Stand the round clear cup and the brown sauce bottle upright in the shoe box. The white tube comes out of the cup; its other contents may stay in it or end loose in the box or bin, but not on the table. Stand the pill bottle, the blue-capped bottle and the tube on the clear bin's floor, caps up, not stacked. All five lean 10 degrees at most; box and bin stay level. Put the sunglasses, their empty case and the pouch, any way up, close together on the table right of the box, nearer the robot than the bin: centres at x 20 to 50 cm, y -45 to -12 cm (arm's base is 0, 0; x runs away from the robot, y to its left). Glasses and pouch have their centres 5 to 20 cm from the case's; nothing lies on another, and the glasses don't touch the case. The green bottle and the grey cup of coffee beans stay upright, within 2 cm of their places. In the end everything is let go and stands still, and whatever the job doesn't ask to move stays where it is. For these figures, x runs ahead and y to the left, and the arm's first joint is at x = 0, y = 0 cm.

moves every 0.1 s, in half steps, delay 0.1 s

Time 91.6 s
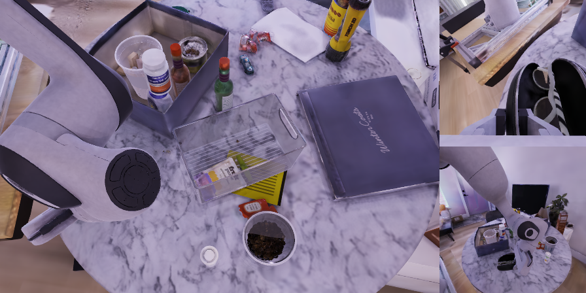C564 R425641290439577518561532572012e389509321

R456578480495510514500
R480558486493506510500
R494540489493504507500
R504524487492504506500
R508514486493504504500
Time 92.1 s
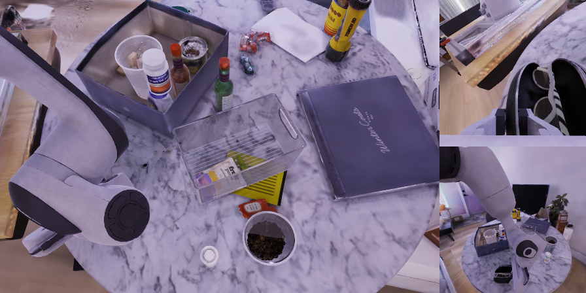C564 R418655290436574521562533571012e395517316

R508504486493504504500
R505496486493504504500
R505492486493504504500
R504490487492504503500
R504488487492504503500
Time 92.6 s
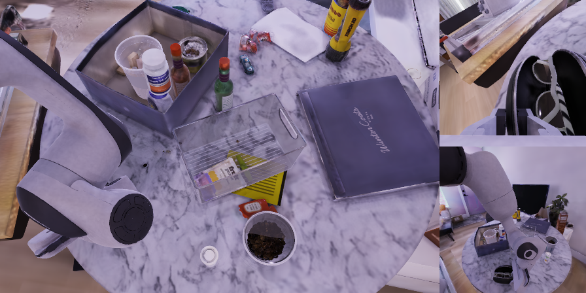C564 R419657289436574521562533571012e396519315

R504488487493504504500
R502488489493502504500
R500488492496502504500
R498490496
R497492500
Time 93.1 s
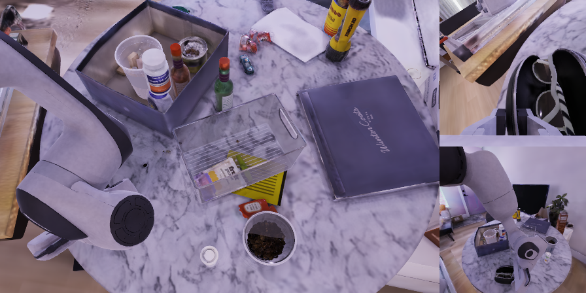C564 R419657287436574520563536569012e396519315

R497492503
R499494504
R500496503
hold
hold
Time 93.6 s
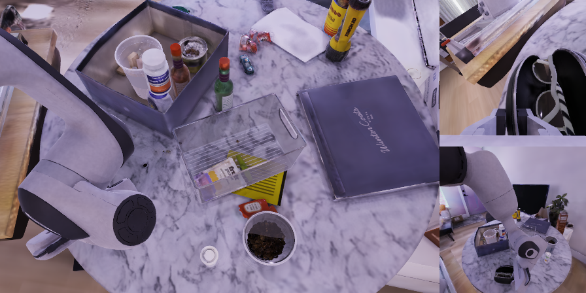C564 R419656288435573520562537569012e396519316

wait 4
R499504501
R499508501
R499508501
R499508501
R499508501500500500523
R499508501500500500523
R499508501500500500512
R499508501
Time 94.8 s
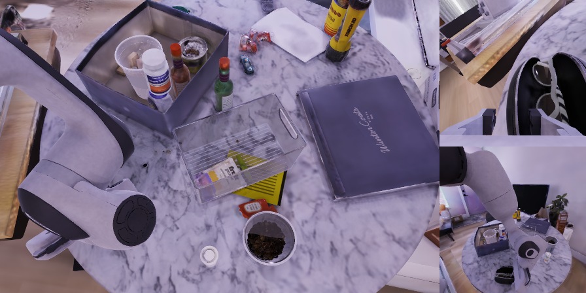C564 R419656288435573520562537569036e396519316

R500508500
R500506500
R501504499
R503504500
R504502498
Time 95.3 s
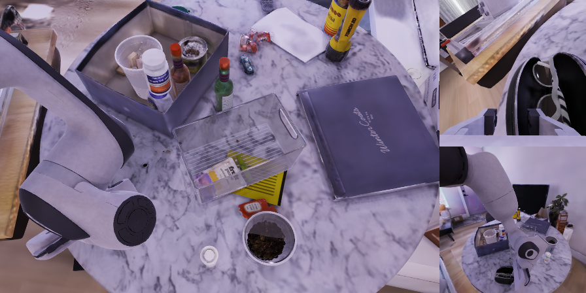C564 R419657288434573520562537569033e397520315

R504502498
R504502498
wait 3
R507494498
R513486495
R524470495500500497500
R534454493
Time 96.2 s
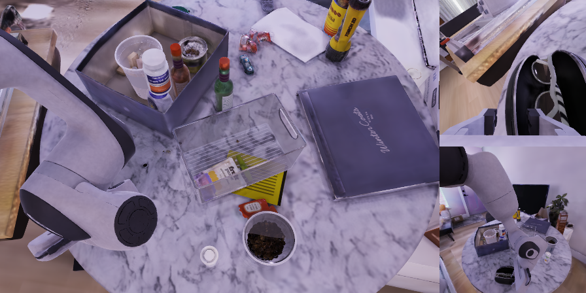C564 R421656287436574519563537569033e396519316

R524442509497500486500
R513432524495502476500
R496420548489504456500
R478414567484508441500
R460418586479510428495
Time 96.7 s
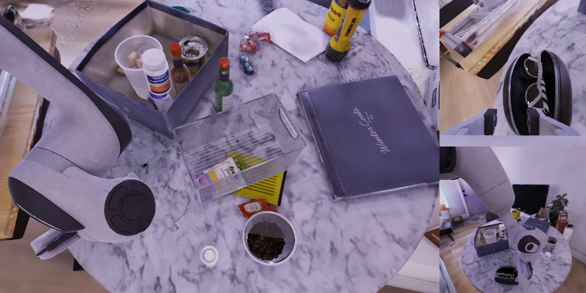C564 R427650288450585514568530567033e390511320

R446426595478510421495
R442442591479510428495
R442456583481510436495
R450468562486508454495
R459476544490508466495
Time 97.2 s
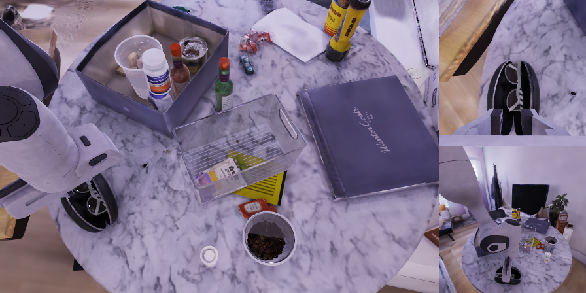C564 R423642301492600502579505562018e374497329

R470480526495506482495
R479484513498504490495
R483486506500504494495
R487488505500502497495
R487488505
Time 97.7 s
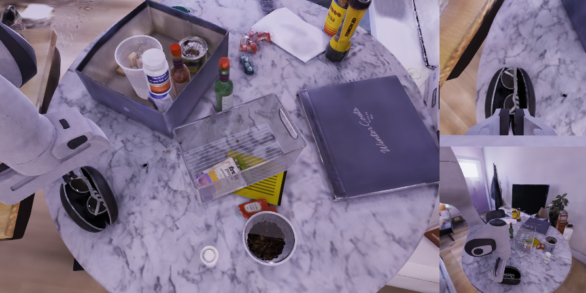C564 R421641304499600500580501560002e370494332

R487490505
R487490505
R490492502
R494494500
hold
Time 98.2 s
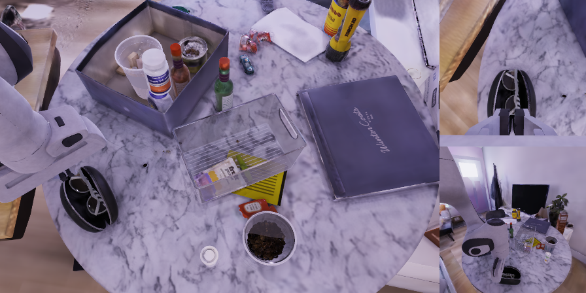C564 R419640304499600500581501559006e368494332

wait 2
R501504501
R501504501
R500504500
R501504499
R501504499
R501504499
R501504499
R501512499
R501522499
R504546496
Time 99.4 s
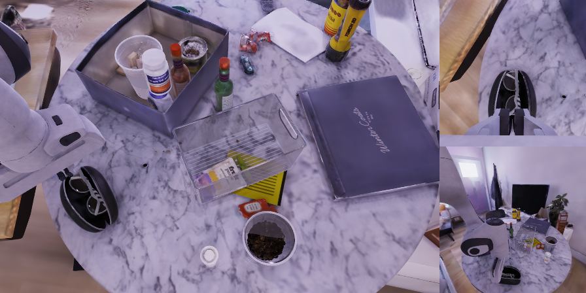C564 R419640305499600500580500560006e369494332

R507566493
R507576490
R509578487
R509574487
R511570488
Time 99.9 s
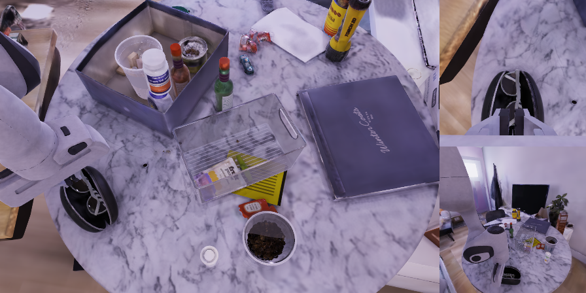C564 R418651305500600501580500560006e378500326

R511558491
R511550494
R511534494
R511520494
R510510493496500499537
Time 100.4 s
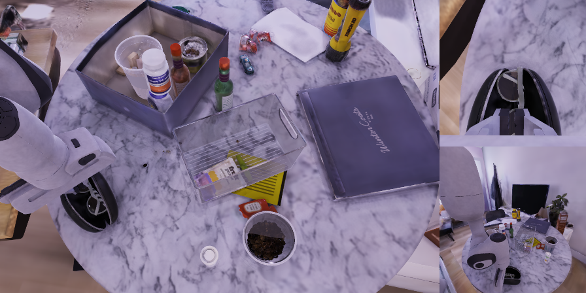C564 R418659304499600501580500560006e385506322

R510504493496500499537
R508502494497500500522
R507502496
R506502497
R504502498
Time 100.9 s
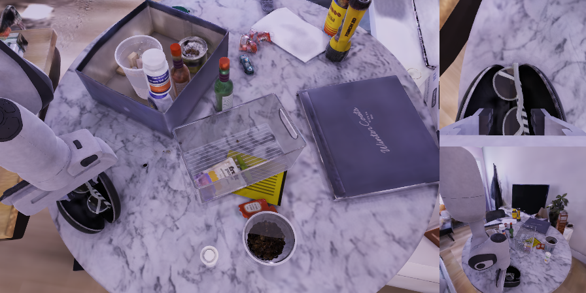C564 R419659303500600500580500560042e386507322

hold
hold
hold
hold
hold
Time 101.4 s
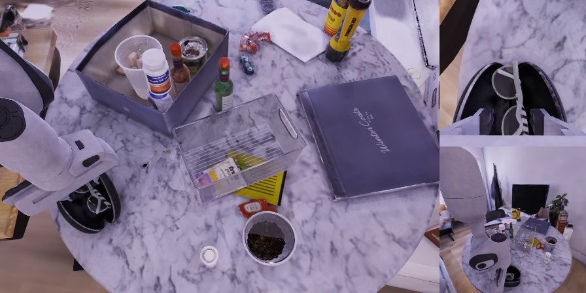C564 R420659303500600500580500560042e387508322

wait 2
R500506500
R500514500
R500526500
R500534500
R501536499
R501534499
R503526500
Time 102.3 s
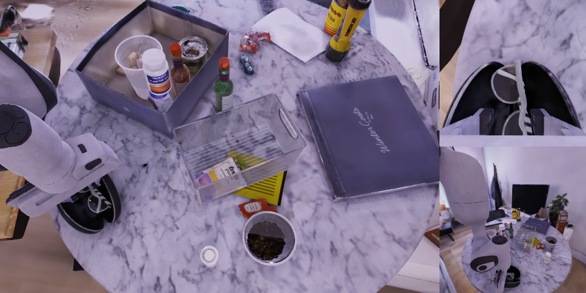C564 R419664304499600500580501560042e390510320

R503516500
R503512500
R503512500
R503512500500500497495
R501512499500500497495
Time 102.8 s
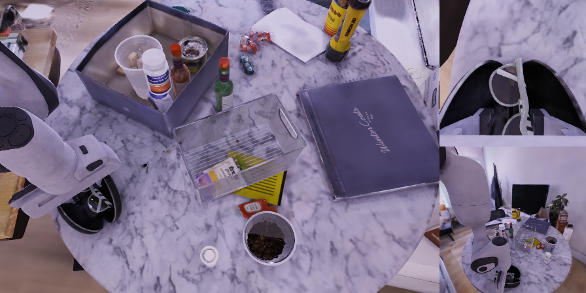C564 R420664304499600500580500560039e391512320

R500510500499500499495
R500506500500500500495
R501498499500500500495
R499498499500500500495
R497496500500500500495
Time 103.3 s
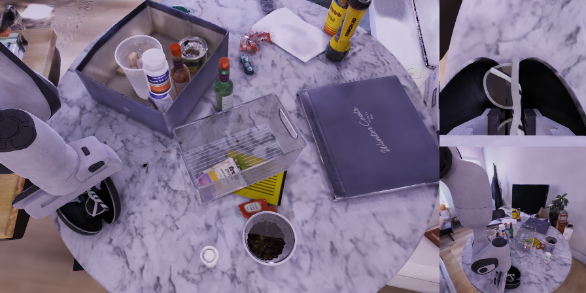C564 R420666304500600500580500560028e392513319

R497496500500500500495
R497496500500500500495
R497496500500500500495
R497496500500500500495
R497496500500500500495
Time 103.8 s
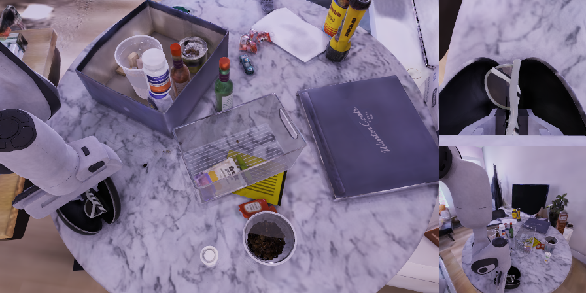C564 R420666304500600500580500560015e392513319

R497496500500500500495
R497496500500500500495
R497496500500500500495
R497496500500500500495
R497496500500500500508
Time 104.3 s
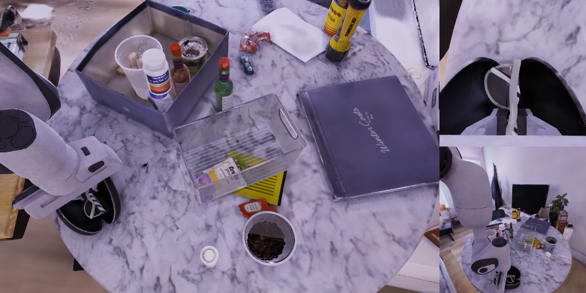C564 R420666303500600500580500560011e392513319

hold
hold
hold
hold
hold
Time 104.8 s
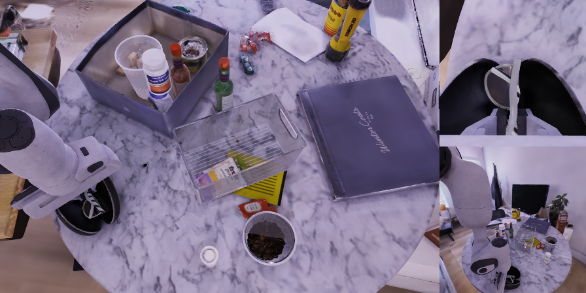C564 R419666303500600500580500560011e392513319

R503498500
R503498500
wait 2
R501492501
R501484501
R501474501
R499464501
R499446501
R497430503
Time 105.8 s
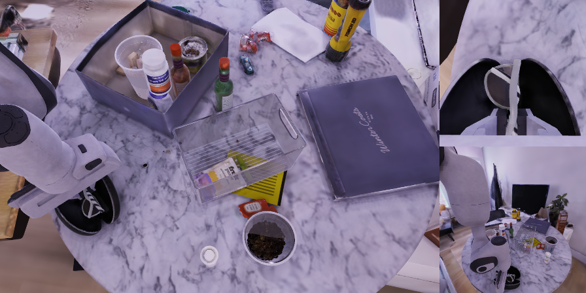C564 R420662303501600499580500560011e388509321

R497416503
R497406506
R496420507
R495436509
R495460509
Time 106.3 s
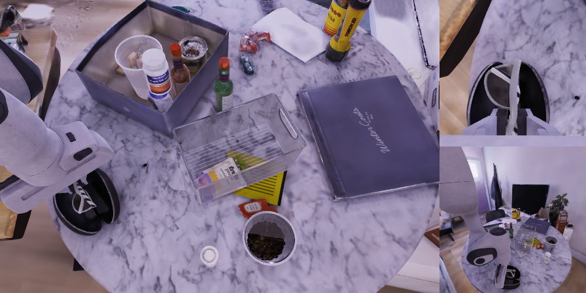C564 R420648302501600499580500560011e378500325

R495480509
R496494507
R497500506
R500502506
R502502504
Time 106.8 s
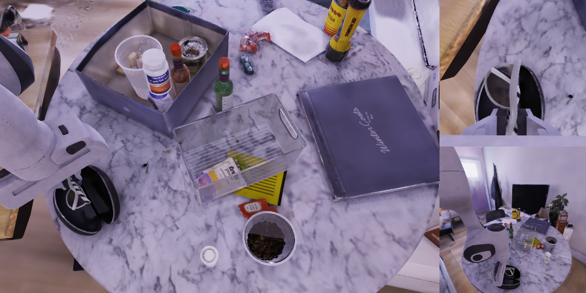C564 R419645303501600499580500560011e373497328

hold
hold
hold
hold
hold
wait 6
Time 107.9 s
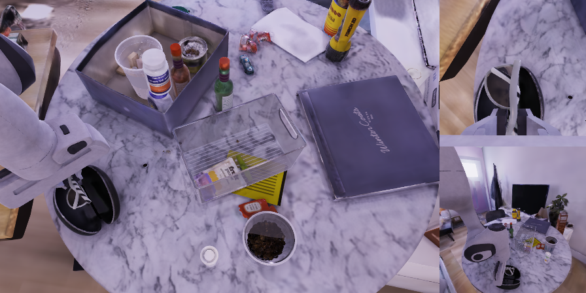C564 R420645303500600500580500560011e373497327

R507502493
R514502483
R535502456
R553506435500502500500
R579518404
R598532381
R608560368
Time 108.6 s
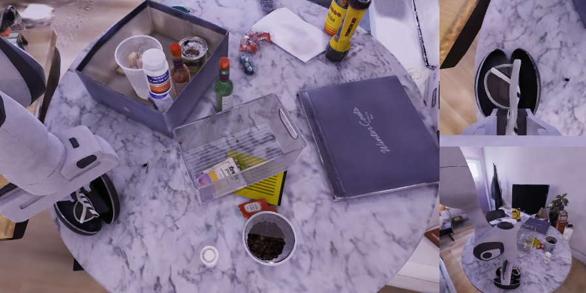C564 R429644292501600499582500558011e376501323

R614586363503498503500
R605608376
R596622389
R570620420
R548610443501496501500
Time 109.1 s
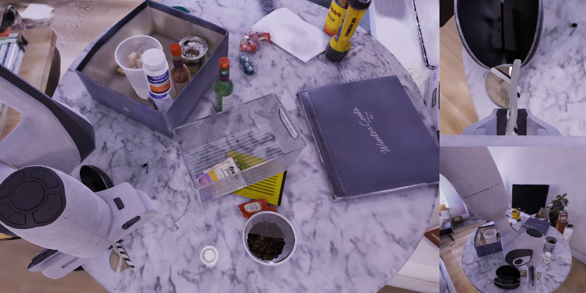C564 R447656271500600500583500556011e387514311

R527588465
R515566478
R508542483
R505526486497494497500
R502516486497494497500
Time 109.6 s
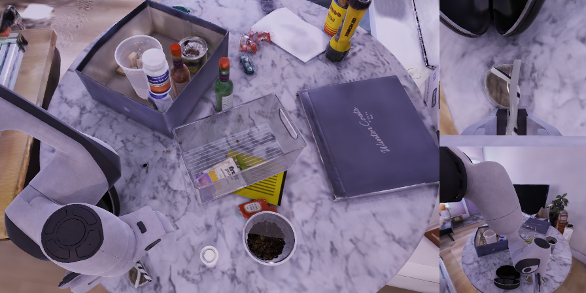C564 R450667268499600501583500556011e393525305

R501512487497494497500
R500512489497494497500
R498512490497494497500
R500512492497496497500
R498510493
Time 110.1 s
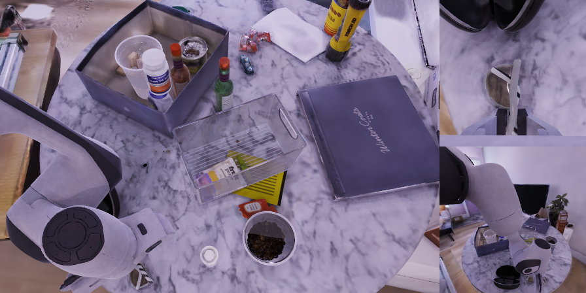C564 R450668267500600501582500557011e393525304

R500506494497498500520
R500502497497498500520
R500498497499498501511
hold
hold
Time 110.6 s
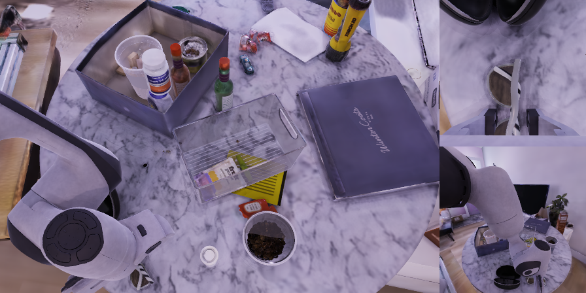C564 R450669267500600500581500558030e394526304

hold
hold
hold
hold
hold
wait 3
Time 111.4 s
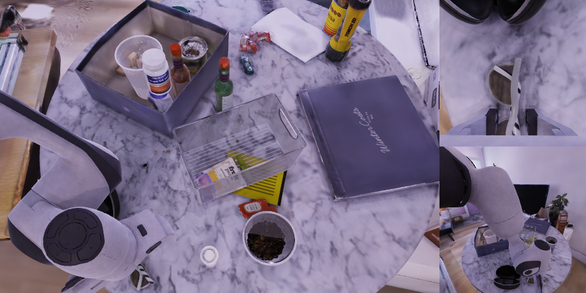C564 R450669267500600500581500558030e394526304

hold
R499488501
R500478500
R500446500
R499418501
R502394507
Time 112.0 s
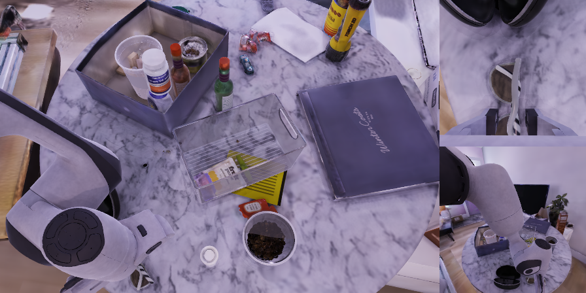C564 R451665266499600500581501558030e392523306

R499380516
R520378543501506499500
R539380567503510497500
R565390594503514497500
R586400613504516498500
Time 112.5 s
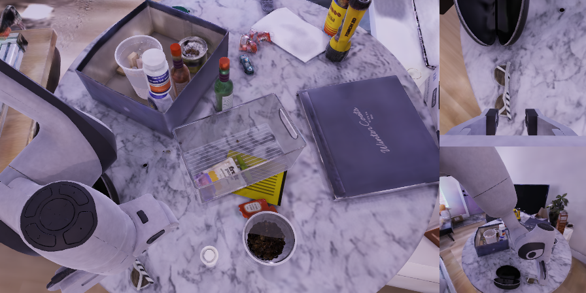C564 R458644270499600498582501557030e388513313

R600416624504518498496
R610428625503520500500
R617450624503520500495
R621468619503522500500
R625490618504522498500
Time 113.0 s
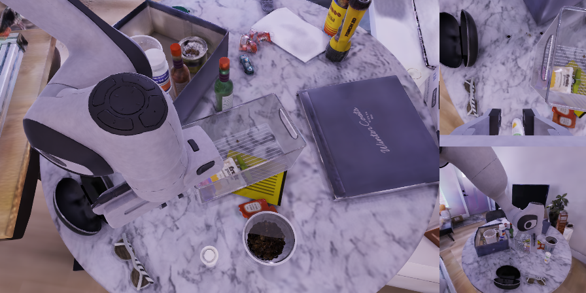C564 R478630294499600498587502549024e390509325

R631508615504522498500
R632528610504522498500
R631542606506520500500
R618546591504518501495
R606546574503516500495
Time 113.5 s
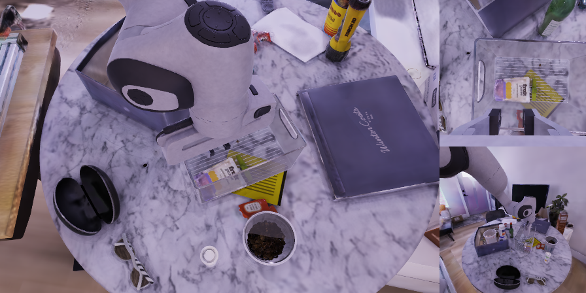C564 R499630317500600499592501540019e400515332

R581538548503514500500
R560528529503512500500
R538520509503508500500
R525512499501506499500
R517508497
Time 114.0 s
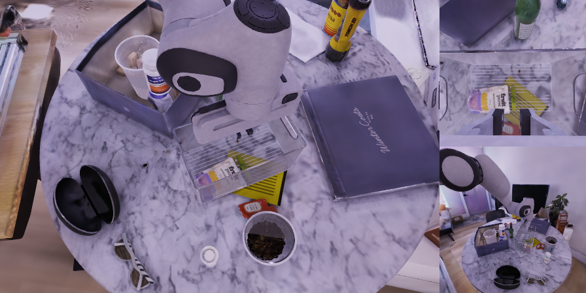C564 R509634324500600499593501536017e407523334

R511508497
R508508497
R507508498
R507508498
R504506498
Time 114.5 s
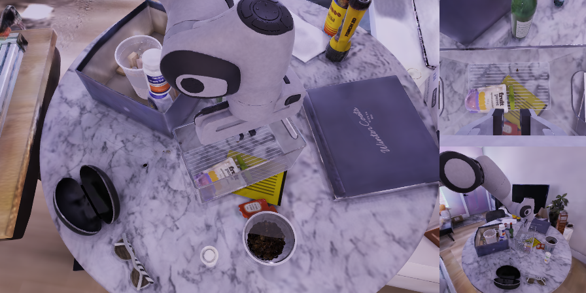C564 R510635324500600499594500535017e407524334

hold
hold
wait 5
R499498504
hold
hold
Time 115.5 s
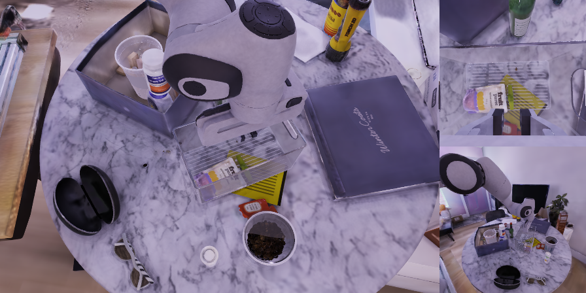C564 R510636324500600500594500534017e408525334

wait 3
R496506499500496500500
R494514497500492500500
R491542497500486500500
R490568496500482500500
R494598497500484500500
R500616497500490497500
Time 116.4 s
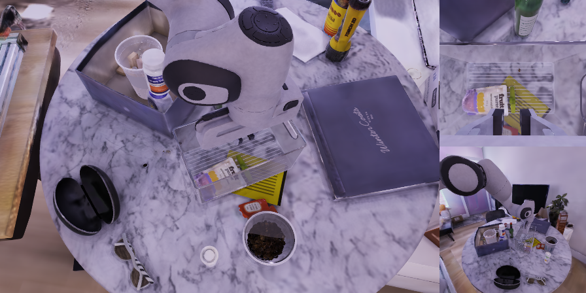C564 R508642323498600500592502539017e409528333

R506620500501492496500
R511616497500494494500
R517592494500496494500
R518568492500496494500
R520538491498496493500
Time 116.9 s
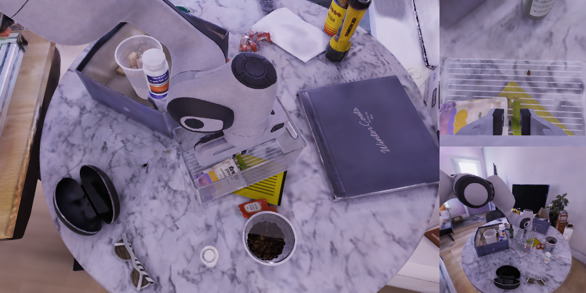C564 R507661324497600501592502540017e414537331

R520518491497496494500
R518508492497496494500
R515506492497496494500
R511506494497496494500
R510508495498496496500
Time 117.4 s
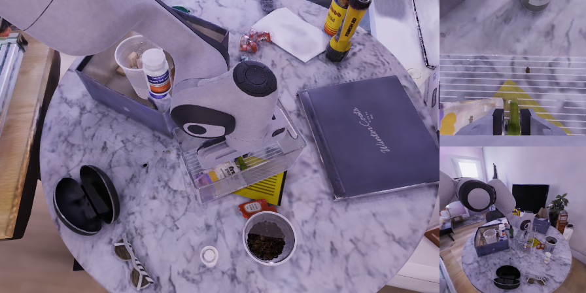C564 R508662324498600501592501540017e415540331

R508508494498496496500
R507508496
R506506497
hold
hold
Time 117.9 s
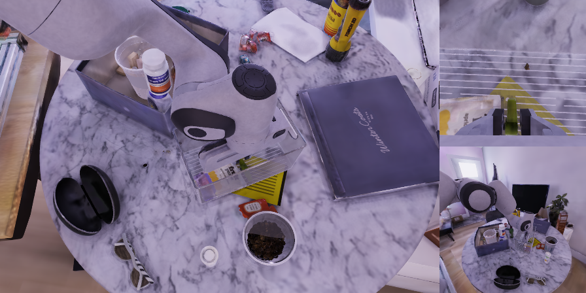C564 R509663323500600501591500541017e415541331

hold
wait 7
R496504502
R497510503500500500500
R497516503
R497522503
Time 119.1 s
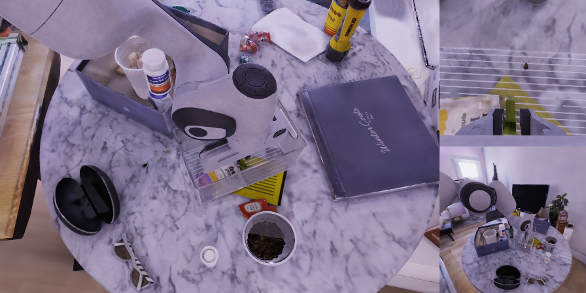C564 R509664323500600500591500542017e416542331

R499526501
R500526500
R503518500
R506512500
R506506500
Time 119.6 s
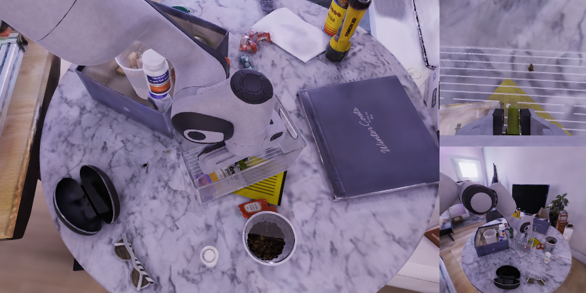C564 R508667323499600500591500542017e416544331

R506504500
R504504501
R504504501
R503504500
R503504500
hold
R501502499499500501482
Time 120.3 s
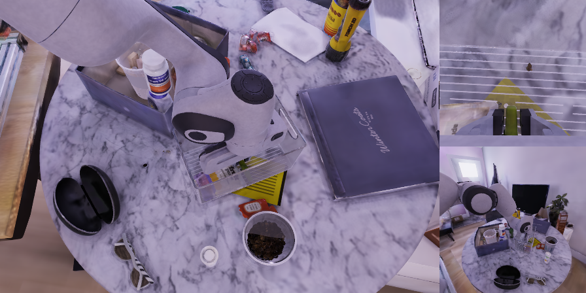C564 R509667324500600500591500542017e416544331

R500502500499500501482
R500500500499500501488
R500500500500500500488
R499500499500500500488
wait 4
R496492504
R492482509
R489458514
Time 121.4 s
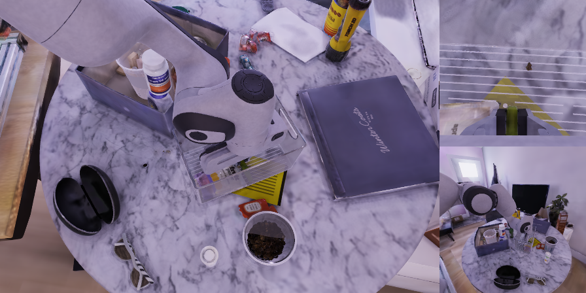C564 R509668324500600500591500542011e416544332

R486434517
R485410522
R479396522
R475388521
R471386522500500506490
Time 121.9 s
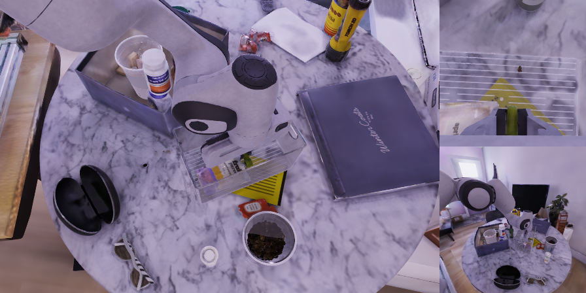C564 R511657325502600499591498542011e414538333

R467374521502500507490
R467364521502502507490
R456368508503514506490
R446376496504528504490
R426406474504550504490
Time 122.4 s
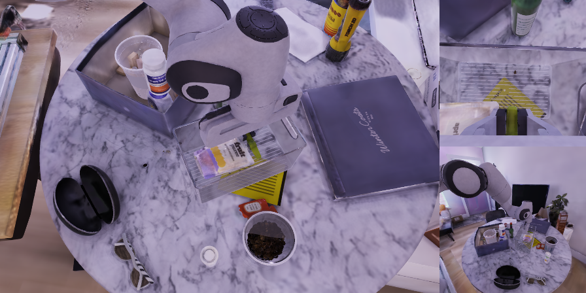C564 R511637326502600498593499537011e408526334

R409430456506570505490
R398454442506582505490
R395466437504588504490
R398472437504590501490
R400476440504592498490
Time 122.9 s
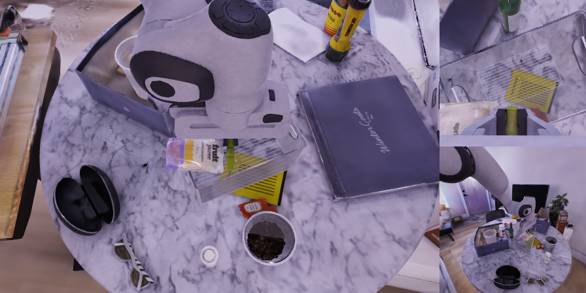C564 R498630314499600498599501489011e401516333

R403484442504592498490
R403490442504594498490
R405498444504594498490
R408504444503594497490
R408512444503592497490
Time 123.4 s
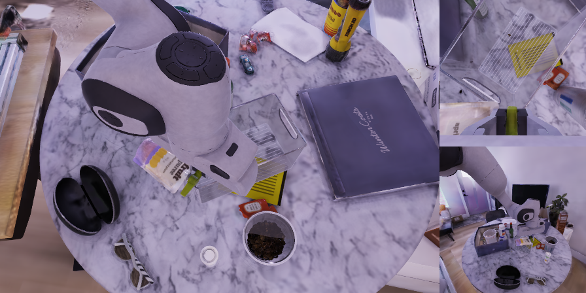C564 R485632300498600498576500435011e396511332

R409518445503592497490
R413538449504588496490
R421554453504584496490
R438580469503564497490
R457606482503544497490
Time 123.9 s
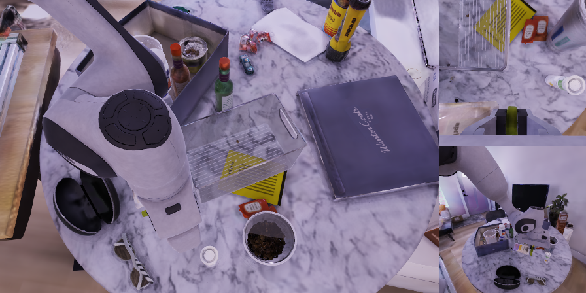C564 R471640287499600499532500405011e397513330

R476624497503526497490
R486634503503514497490
R496614507503508497490
R503592506503506497490
R509560503504506496490
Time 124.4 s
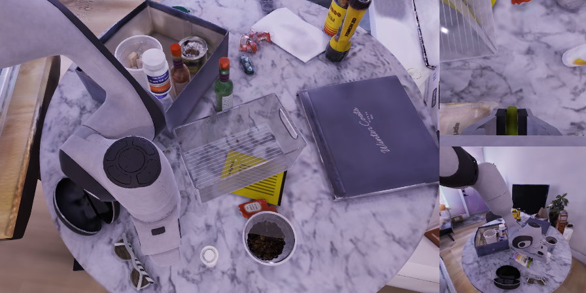C564 R467663287498600498524499403011e404523326

R510538501504506496490
R510516501504504496490
R507504501504504496490
R506498503504504496490
R502496504506504497490
